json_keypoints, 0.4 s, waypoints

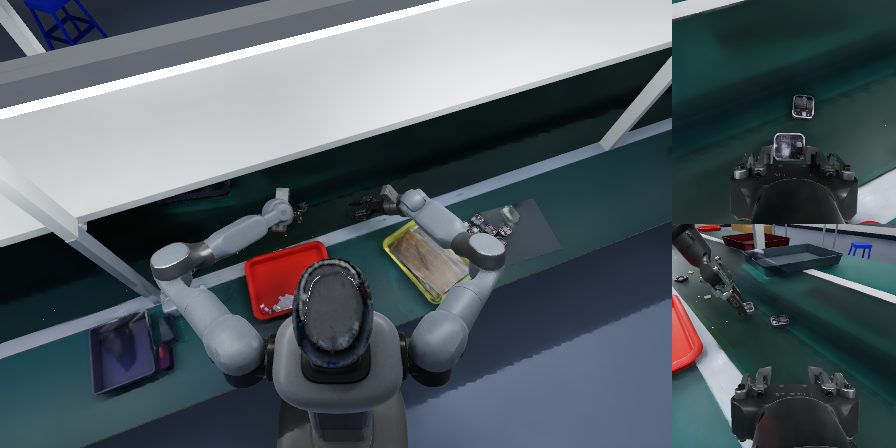R 639 -42 63, 27 77 -58, 94 -34 0, 51. L 609 180 51, 45 -3 -89, -7 -100 1, 44. Camera -168 -18 1362, 50 2 -87, 0 -100 -2
{"right": {"points": [606.4, -133.6, 132.4, 605.9, -29.4, 63.1, 673.0, -53.6, 62.9]}, "left": {"points": [555.9, 184.6, 158.0, 607.4, 148.5, 50.9, 611.6, 212.4, 50.5]}}

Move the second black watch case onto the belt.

{"right": {"points": [606.4, -133.8, 132.5, 605.6, -29.5, 63.0, 673.3, -53.9, 62.8]}, "left": {"points": [581.4, 132.8, 158.4, 630.1, 97.0, 51.4, 639.6, 149.6, 51.4]}}
